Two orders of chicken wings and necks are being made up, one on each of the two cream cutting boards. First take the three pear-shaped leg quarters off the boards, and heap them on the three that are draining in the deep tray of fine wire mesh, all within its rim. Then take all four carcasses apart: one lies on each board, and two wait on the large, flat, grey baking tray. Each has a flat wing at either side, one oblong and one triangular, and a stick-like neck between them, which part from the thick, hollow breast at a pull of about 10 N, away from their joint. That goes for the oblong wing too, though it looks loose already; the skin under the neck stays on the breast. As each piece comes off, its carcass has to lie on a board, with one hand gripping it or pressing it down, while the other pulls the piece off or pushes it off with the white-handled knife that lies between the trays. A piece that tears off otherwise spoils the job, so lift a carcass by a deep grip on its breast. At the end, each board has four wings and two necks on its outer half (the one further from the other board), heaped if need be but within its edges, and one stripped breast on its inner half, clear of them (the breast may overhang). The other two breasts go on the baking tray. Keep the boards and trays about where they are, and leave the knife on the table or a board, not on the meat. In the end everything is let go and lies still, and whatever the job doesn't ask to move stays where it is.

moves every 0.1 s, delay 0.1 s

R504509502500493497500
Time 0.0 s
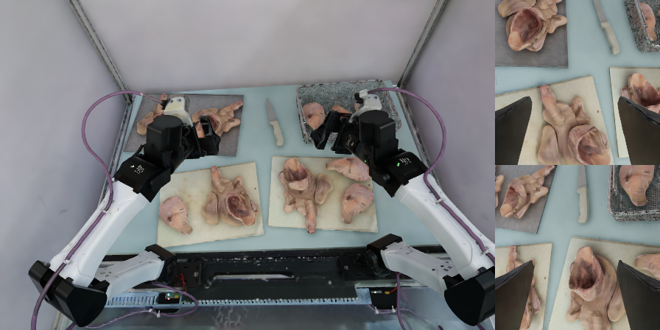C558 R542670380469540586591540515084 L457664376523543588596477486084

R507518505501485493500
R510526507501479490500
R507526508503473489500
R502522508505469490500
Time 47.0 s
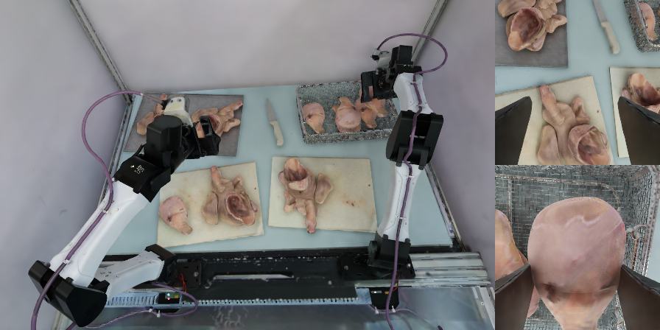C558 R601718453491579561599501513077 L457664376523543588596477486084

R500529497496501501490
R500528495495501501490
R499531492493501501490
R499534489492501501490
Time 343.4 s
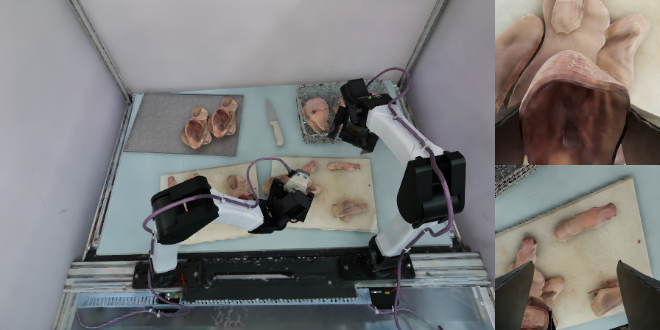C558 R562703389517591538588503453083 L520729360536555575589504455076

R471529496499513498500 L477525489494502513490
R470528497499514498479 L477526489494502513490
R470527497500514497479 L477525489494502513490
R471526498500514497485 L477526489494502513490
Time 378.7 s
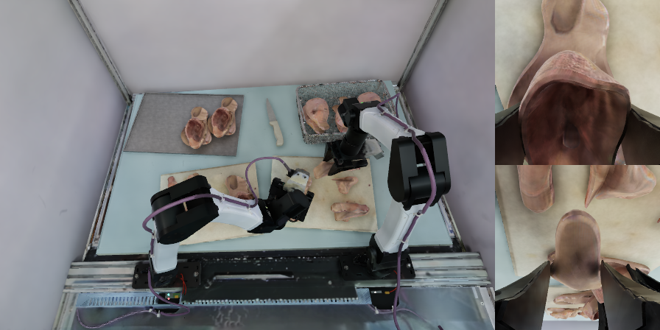C558 R555719378493600496512497401049 L520729360537555575589503454076

R532513482495499493490 L490514492497501507490
R533515482494500493490 L490514492497501507490
R533514485495501493490 L490514492496501507490
R528512489496500493490 L490514492496501507490
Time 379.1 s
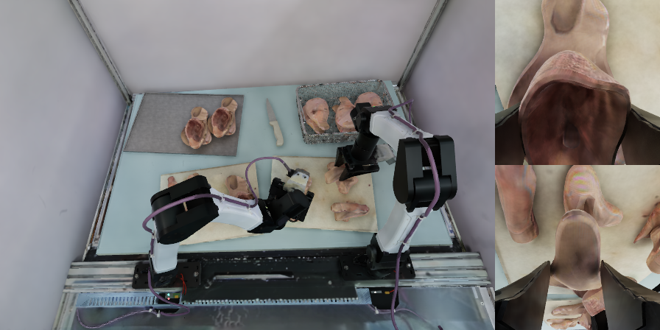C558 R562721374496600493510494401049 L520729360537555575589503454076

R519513491497498495490 L490514492497501507490
R513514492498497496490 L490514492497501507490
R511515493498498497490 L490514492497501507490
R510516493498498497490 L490514492497501507490
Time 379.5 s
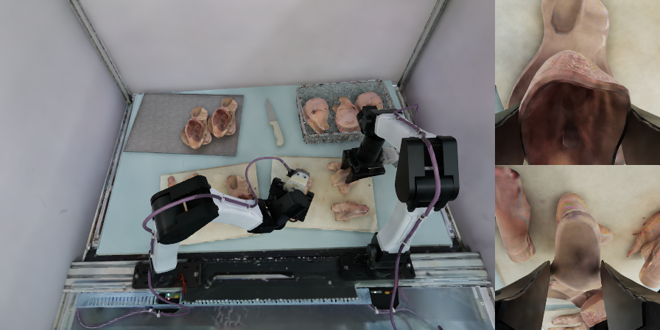C558 R566724373498600492509492401049 L520729360537555575589503454076

R510515495498498497490 L490514492496501507490
R510515495498498497490 L490514492496501507490
R509515495497498497490 L490514492497501507490
R509514494497498497490 L490514492497501507490
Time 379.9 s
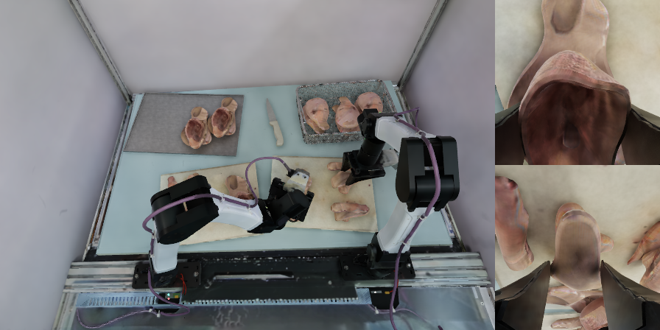C558 R566726373498600494509494401049 L520729360537555575589503454076

R508512494496498497490 L490514492497501507490
R508511493496498497490 L490514492496501507490
R508510492495499497490 L490514492497501507490
R508510492495499497490 L490514492497501507490
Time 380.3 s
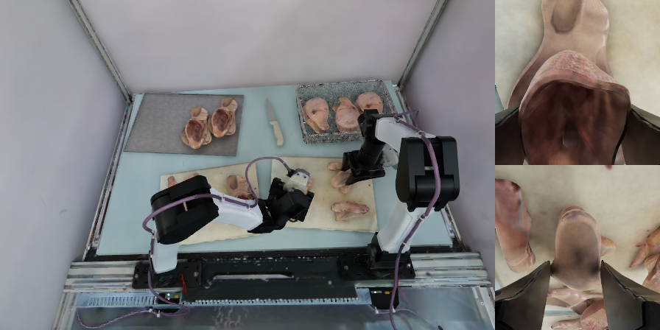C558 R566727374498600495510495401049 L520729360537555575589503454076

R508510492495499497490 L490514492497501507490
R507510492495499497528 L490514492497501507490
R504509493496499498528 L490514492497501507490
R502506495497499499525 L490514492496501507490
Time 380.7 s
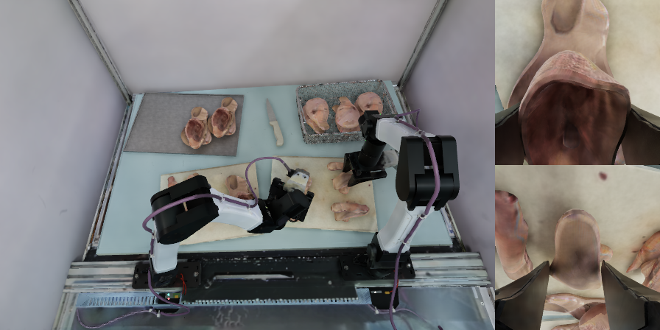C558 R568728372501600492510492401075 L520729360537555575589503454076

R501503497 L490514492496501507490
L490514492496501507490
L490515492497501507490
L490514492497501507490
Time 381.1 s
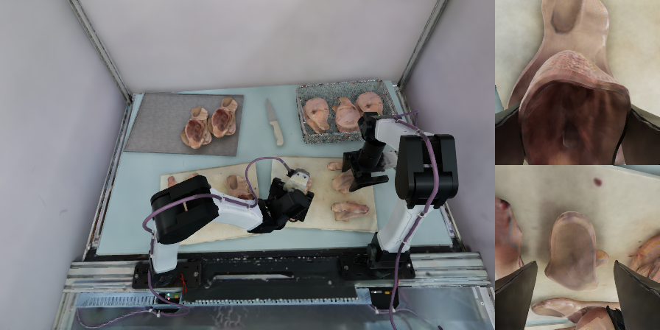C558 R569729372501600491511491401076 L520729360537555575589503454076

L490514492497501507490
L490514492497501507490
L490514492496501507490
L490514492496501507490
L490514492497501507490
L490514492497501507490
L490514492497501507490
L490514492497501507490
L490514492497501507514
L490514492496501507509
L490514492496501507508
L490514492496501507500
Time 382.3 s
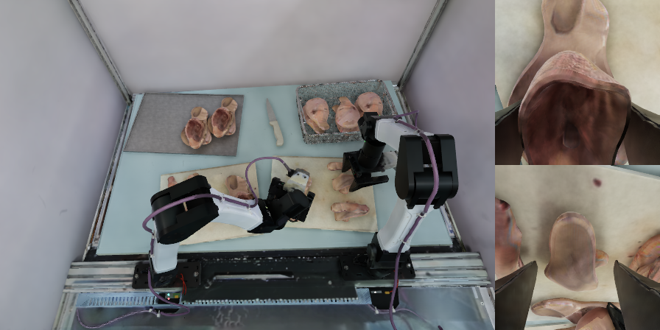C558 R569729372501600491511491401076 L520729360537555575589503454081

L490514492497501507500
L490514492497501507500
L490514492497501507500
L495505495499500503500
L500496499501499500500
L505487503503499497500
L510479506505498494500
L509477506500498497500
L509476505495498500500
L509475505490498502500
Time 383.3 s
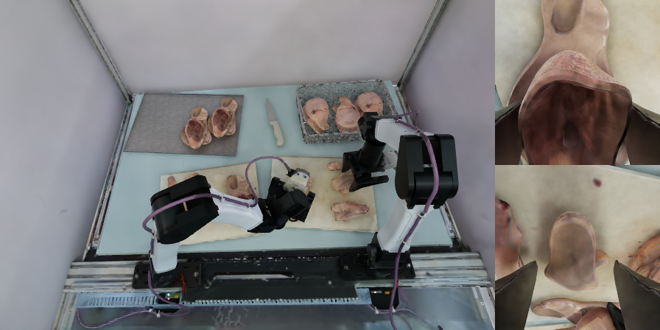C558 R569729372501600491511491401076 L520729360537557574588504453083

L508475504487498503500
L508474503487498503500
L508474503487497502500
L507461506491497501500
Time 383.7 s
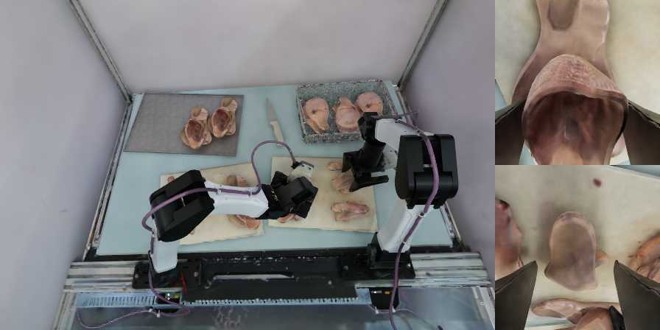C558 R569729372501600491511491401076 L520728360531571562587504452083

L505447509495497501500
L506450510500497498500
L507456511504497496500
L508465512507497494500
